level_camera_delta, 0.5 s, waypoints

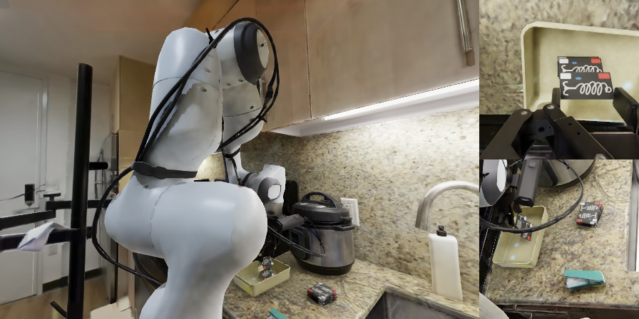R 87 322 739, -11 99 13, -76 0 -65, 55. Camera 404, 0 -6 100, 100 4 0

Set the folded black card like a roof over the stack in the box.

R502528504500501499497
